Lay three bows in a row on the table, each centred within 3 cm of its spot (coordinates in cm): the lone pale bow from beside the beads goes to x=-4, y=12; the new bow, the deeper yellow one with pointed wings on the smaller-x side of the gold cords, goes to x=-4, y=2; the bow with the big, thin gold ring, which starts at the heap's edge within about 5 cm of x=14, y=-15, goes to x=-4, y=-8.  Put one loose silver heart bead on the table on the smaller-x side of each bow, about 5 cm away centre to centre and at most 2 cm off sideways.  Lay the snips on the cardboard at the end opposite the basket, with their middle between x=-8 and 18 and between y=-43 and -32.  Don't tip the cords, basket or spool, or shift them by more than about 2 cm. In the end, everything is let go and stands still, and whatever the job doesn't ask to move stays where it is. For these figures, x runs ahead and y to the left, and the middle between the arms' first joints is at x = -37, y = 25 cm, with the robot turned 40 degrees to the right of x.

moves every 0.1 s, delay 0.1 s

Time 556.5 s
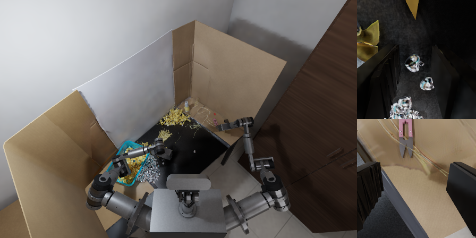C557 R588815431491590542598500521060e619784344 L472836377501600500594499466028e407777352

L500501500500500501472
L500500500500501500483
L501500500500501500483
L500500500500500500483
L500486500
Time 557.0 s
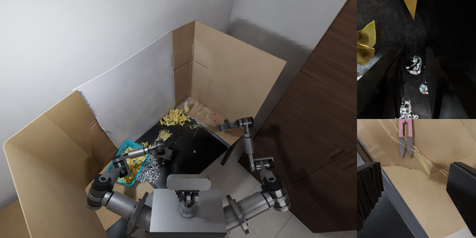C557 R588815431491590542598500521060e619784344 L472837377501600500594500465017e408777352

L500473500
L508474501e514496505
L515478502e520496504
L512488500
L504497500
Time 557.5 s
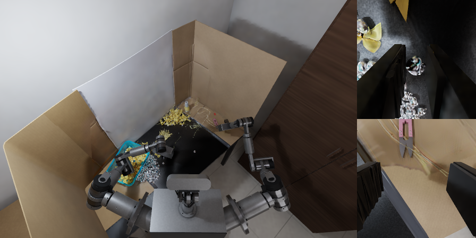C557 R588815431491590542598500521060e619784344 L476826378501600501594500465017e413775354

hold
hold
L512500501
L524500501
L540499502
L551499503
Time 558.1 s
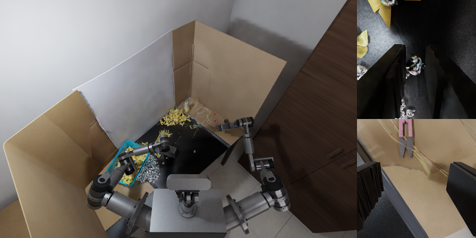C557 R588815431491590542598500521060e619784344 L483827378500600500594500466017e420773355

L555498503
L556499502
L547506502
L537514501
L519519500
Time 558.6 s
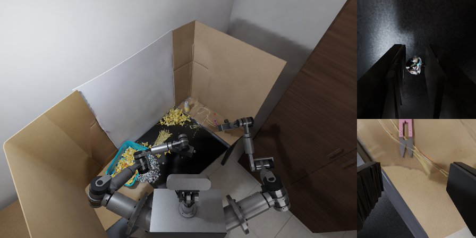C557 R588815431491590542598500521060e619784344 L510829379501600501594499466017e443765354

L503521500
L500516500
L499511499e499496503
L500505499500500500514e499494504
L498501501500500501511
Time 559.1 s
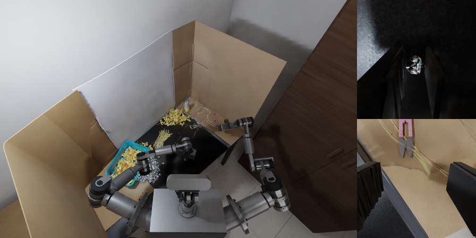C557 R588815431491590542598500521060e619784344 L513837378501600500594499465022e447764352

hold
hold
hold
hold
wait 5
L500486500
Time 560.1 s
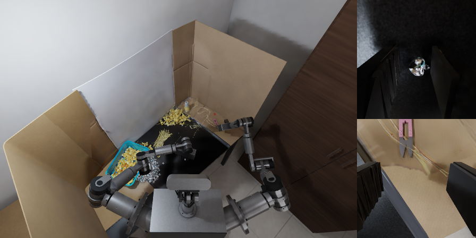C557 R588815431491590542598500521060e619784344 L513837379501600500594499466028e446764352

L500472500
L482472495500502499506
L463476490500505499506
L450491487500506500500
L443504485500506500500
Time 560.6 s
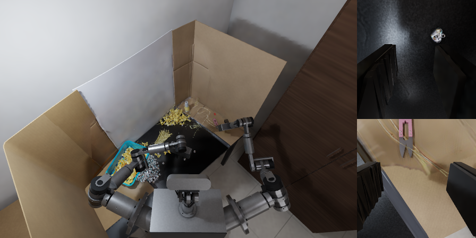C557 R588815431491590542598500521060e619784344 L499825375501600500591500459033e433766356

L441508483500507500500
L442507483500507500500
L455506487500505500500
L468505491500503500500
L484502496e488508493
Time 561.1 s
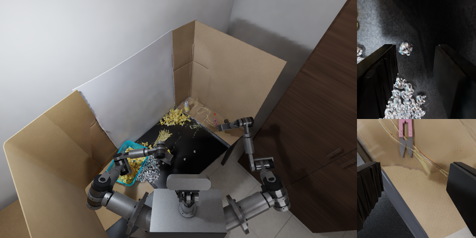C557 R588815431491590542598500521060e619784344 L473829367500600500586500450033e409775354

L496501499e500505496
hold
hold
hold
L500508501500500500494
L499516502500500500494
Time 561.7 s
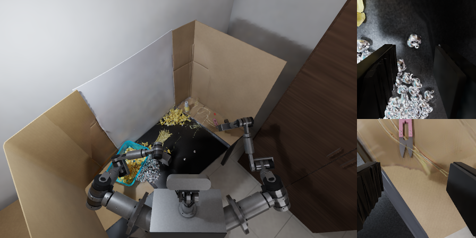C557 R588815431491590542598500521060e619784344 L472829367501600500586500450031e407776352

L498514501
L499509499
L500508500
L500508500
L500507499
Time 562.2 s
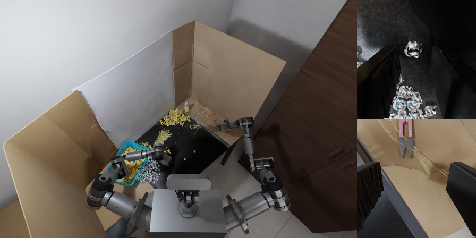C557 R588815431491590542598500521060e619784344 L472835368501600500586499450028e406778351

L499507500
L499505500500500500471
L500501500500500500471
L500500500500500500485
L500500500500500500485
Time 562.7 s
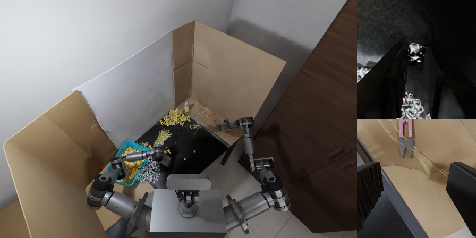C557 R588815431491590542598500521060e619784344 L472837368501600500586499450016e406778350

L500500500500500500484
L500486500
L500472500
L508473499e515497505
L515479497e520499503
L510489497
L503497500
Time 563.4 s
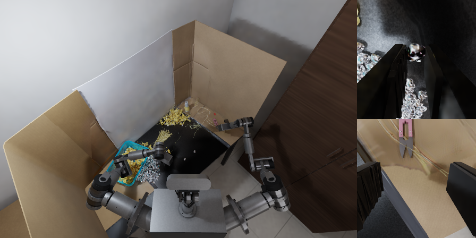C557 R588815431491590542598500521060e619784344 L475827367501600501586500449016e410777352

hold
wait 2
L513500494
L527500489
L538504484
L544509481
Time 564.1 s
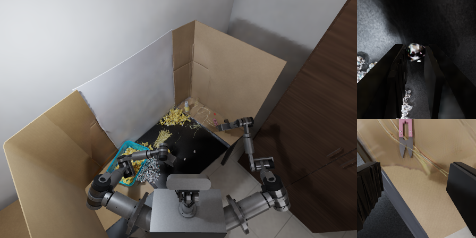C557 R588815431491590542598500521060e619784344 L482827363501600500586499450016e417777352

L527518489
L507526497
L499522499
L499514499
L499506500499500501514
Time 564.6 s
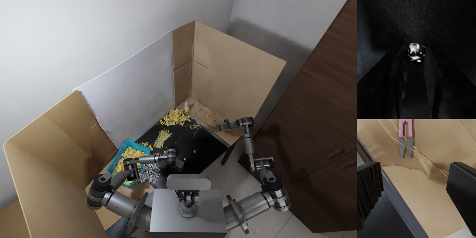C557 R588815431491590542598500521060e619784344 L492836359501600500586499450016e425779348

L500501500500500501511
hold
hold
hold
hold
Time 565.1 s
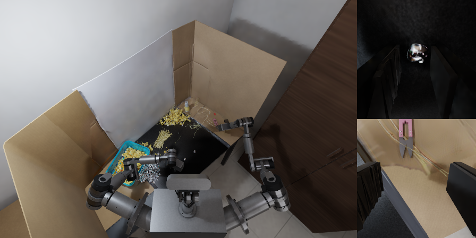C557 R588815431491590542598500521060e619784344 L492838359500600500587500450027e424779349

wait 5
L500486500
L500473500
L488471514500507499529
L474473526500514499529
L463487536500517500505
L457499541500520500500
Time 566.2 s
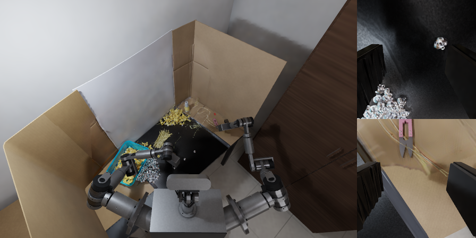C557 R588815431491590542598500521060e619784344 L484826367500600500578500437056e419774354

L455503541500520500500e463495504
L456503540500520500500e467496501
L467503530500514500500
L476502521500509500500
L488501510500505500500
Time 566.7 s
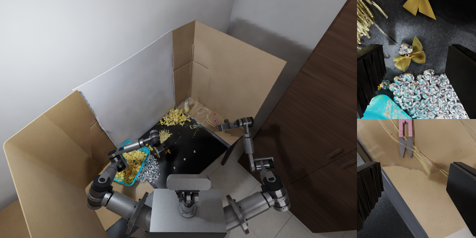C557 R588815431491590542598500521060e619784344 L464827386500600500551500414056e403770357

L497500503
hold
hold
L501511497500498500494
L501523495500497500494
L500523496
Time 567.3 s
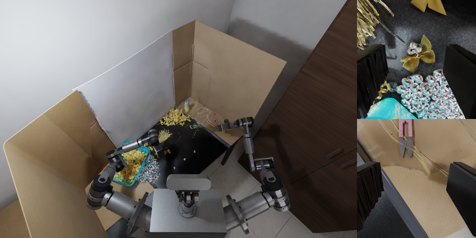C557 R588815431491590542598500521060e619784344 L463831387501600500550500414051e400770357

L500518498
L500513499
L500510500
L500505500500500500460
L499501500500500500460
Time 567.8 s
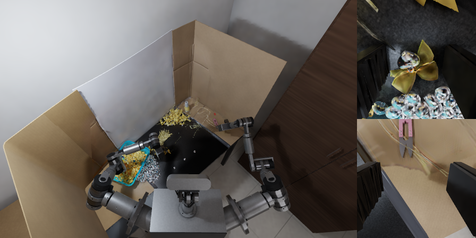C557 R588815431491590542598500521060e619784344 L463837387501600500551500414046e400773354

L500500500500500500460
L500500500500500500460
L500500500500500500460
L500486500
L500472500
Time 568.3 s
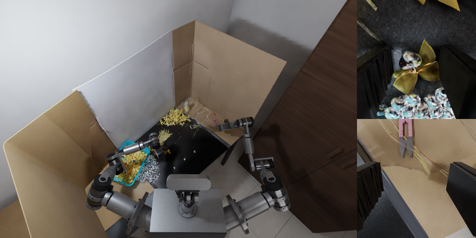C557 R588815431491590542598500521060e619784344 L462837386500600500551500414041e401773355

L507473497e509497504
L513479493e514501502
L510489495
L502497500
hold
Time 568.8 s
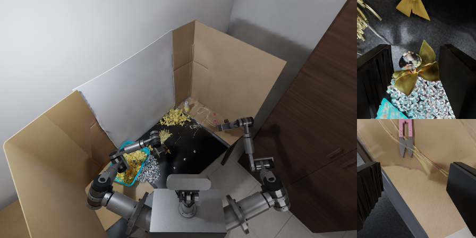C557 R588815431491590542598500521060e619784344 L466827385500600501551500414041e404772356

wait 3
L509500494500508500490
L518500487500516500490
L528500480500524500490
L536500476500531500490
L537504476500532500490
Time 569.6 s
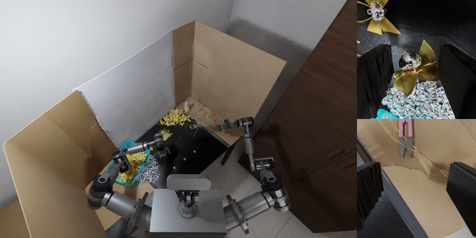C557 R588815431491590542598500521060e619784344 L474827378500600500524500403041e409772357

L535507477500530500490
L519517486500517501490e517509491
L506527496500504500490e506515487
L501523497
L499514499
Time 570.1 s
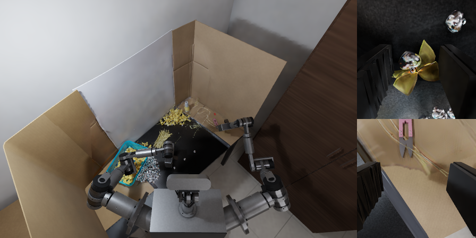C557 R588815431491590542598500521060e619784344 L486835371501600500490500401041e419774355

L499507500500500501514
L499502499500500501509
hold
hold
hold
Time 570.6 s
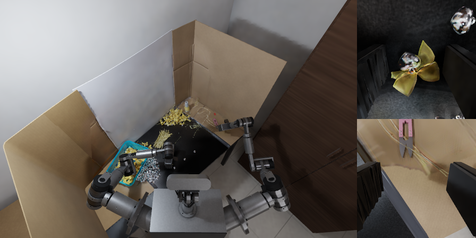C557 R588815431491590542598500521060e619784344 L486837370500600499490499401050e419774354

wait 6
L500487500
L500474500
L500472505501488499512
L498475509501476499512
L498486510500473500500
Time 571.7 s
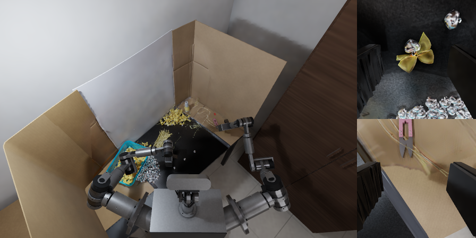C557 R588815431491590542598500521060e619784344 L485827372500600500509500400062e420773355

L498494510500471500500
L497498510500470500500e506510492
L497501510500470499500e507511490
L497502509499470499500
L497501509499470500500
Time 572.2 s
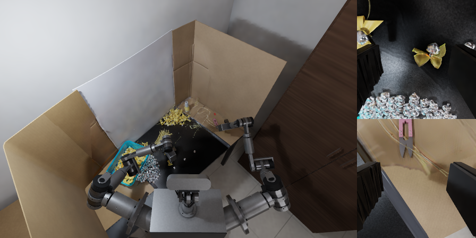C557 R588815431491590542598500521060e619784344 L484825377501600500557500418062e422775353

L497501510500470500500
L497501510500470500500
L497501509500470500500
L497502509500470500500
L497502510500470500500
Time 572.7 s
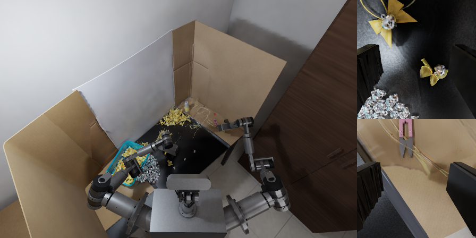C557 R588815431491590542598500521060e619784344 L482826383500600500596500471062e425777351

L497501510500470500500
L497501510500471500500
L497501509500472500500
L498501507500479499500
L499501505500486499500
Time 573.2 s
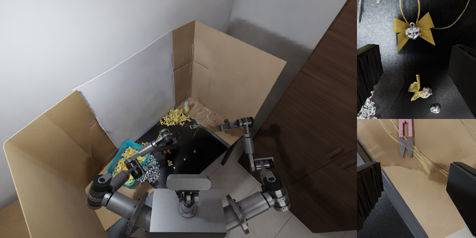C557 R588815431491590542598500521060e619784344 L480827388500600500598500520062e427778349

L499500502500493500500
hold
hold
hold
L500512502500497500494
L500523504500494500494
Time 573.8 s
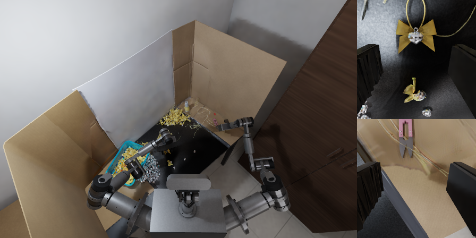C557 R588815431491590542598500521060e619784344 L480828389501600500595499530060e427779349

L498522502499496501500
L499518500
L500513500
L499509499e493500501
L500505499500500500460e494499502
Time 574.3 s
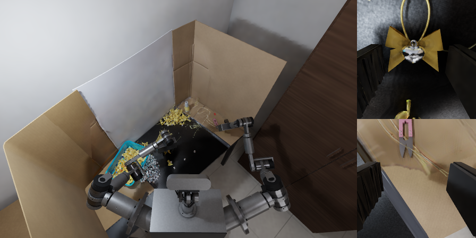C557 R588815431491590542598500521060e619784344 L480837390500600500594500535056e427780347

L499501500500500500460
L499500500500500500460
L500500500500500500460
L500500500500500500460
L500486500
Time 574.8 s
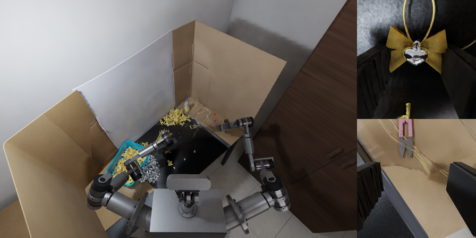C557 R588815431491590542598500521060e619784344 L480838390500600500594500534045e426780348

L500473500
L508474501
L515478500
L510488499
L503497500
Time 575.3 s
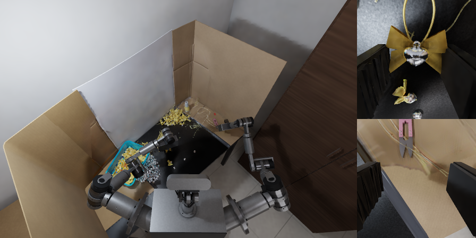C557 R588815431491590542598500521060e619784344 L483827390500600501594500534045e429777350

hold
hold
hold
hold
L511500497
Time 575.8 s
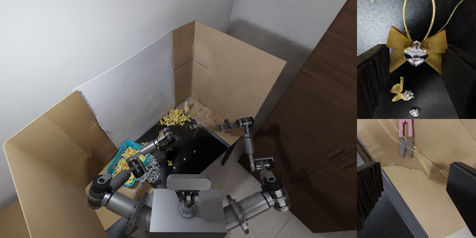C557 R588815431491590542598500521060e619784344 L483827390500600501594500534045e431776351

L522500494
L536499490
L547499487
L541507489
L531516492e517489499
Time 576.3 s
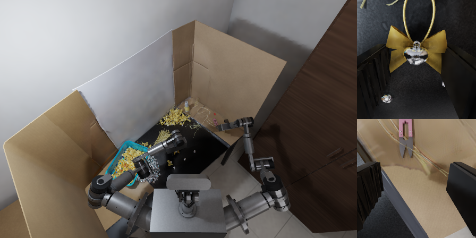C557 R588815431491590542598500521060e619784344 L500828385500600500594500534045e441772349

L515520495e504494502
L501521499
L499516500
L499511500
L500505500500500500514
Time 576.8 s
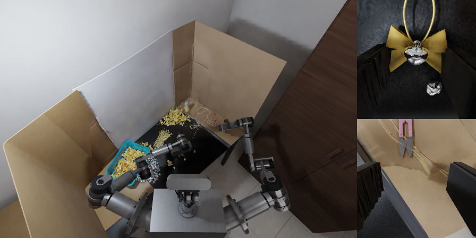C557 R588815431491590542598500521060e619784344 L505837383500600500594500535045e445771348

L500501499500500500509e496497504
Le496497504
L499500501
hold
hold
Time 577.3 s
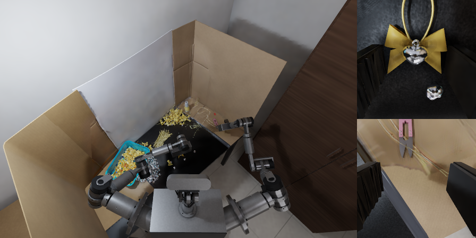C557 R588815431491590542598500521060e619784344 L506838383500600500594500534054e444769350

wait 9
L499486500
L500472500
L501471522508505500500
L501474542515509500500
L500486555519512501500e493485513
L501498562522514502500e490491510
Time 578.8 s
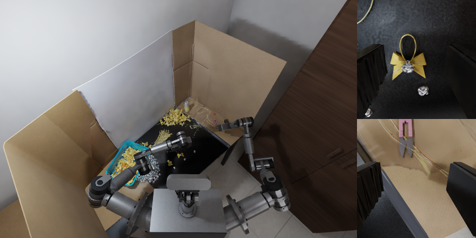C557 R588815431491590542598500521060e619784344 L506826394501599514597495525054e443766353

L499502563523513502500
L499502562522514501500
L498503562522514502500
L497503562522513502500
L498503561522514502500
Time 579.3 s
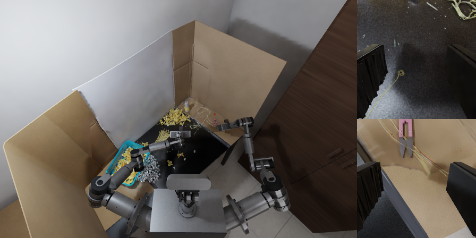C557 R588815431491590542598500521060e619784344 L508826430510583555600492494054e437764356

L497503560522513502500
L497503545516510502500
L497502531511507502500
L498501516506503501500
L498501503
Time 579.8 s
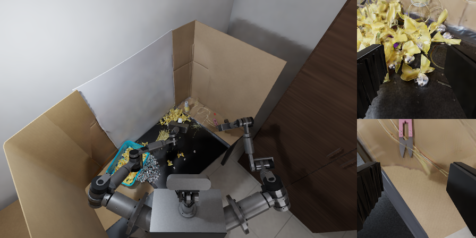C557 R588815431491590542598500521060e619784344 L507827455520563575597500474054e435766356

hold
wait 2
L500501500500500500494
L500502500500500500494
L501503499500500500491
L501503499500500500492
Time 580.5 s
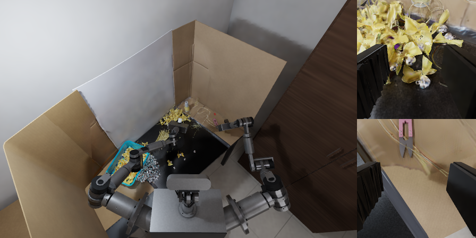C557 R588815431491590542598500521060e619784344 L507827455521563575596500474043e436766356

L500502499
L500502500
L501503500
L500502499
L500502499
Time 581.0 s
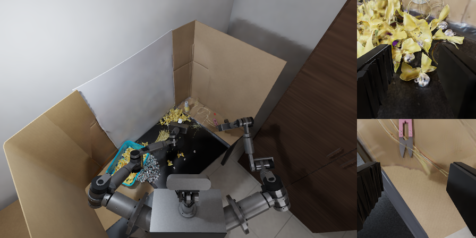C557 R588815431491590542598500521060e619784344 L507829455521563575596500474041e437766355

L500503500
L500503500
L501502499
L501502499e500496502
L500503500e500496503
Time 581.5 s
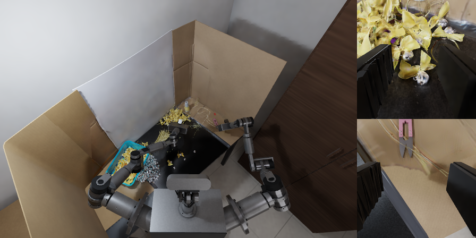C557 R588815431491590542598500521060e619784344 L508830454521563575596500474041e437767355

L499502501
L500501500
L500502500
L500503500
L500502500
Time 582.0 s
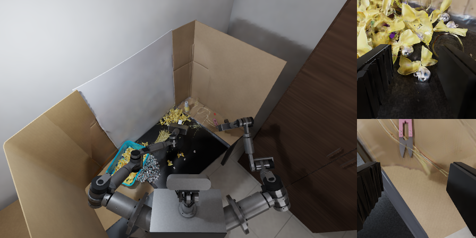C557 R588815431491590542598500521060e619784344 L507832454520563575596500474041e437766355

L500502499
L500503500
L500503500
L500502500
hold
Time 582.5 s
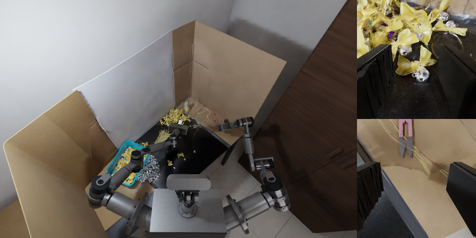C557 R588815431491590542598500521060e619784344 L508832455521563575596500474041e438766355

L500502500
L500503500
L500503500
L500502500e500496502
L500502500e500496503
